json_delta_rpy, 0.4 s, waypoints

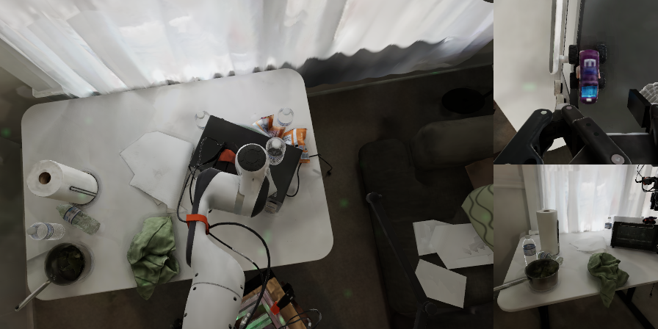R 422 -409 304, 0 0 -100, 67 -74 0, 57. Camera 261 -321 1553, 17 -7 -98, -52 -85 -2

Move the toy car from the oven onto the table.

{"arm": {"position": {"x": -1.8, "y": 9.9, "z": -58.2}, "rotation": {"roll": 0.0, "pitch": 0.0, "yaw": 0.1}}}
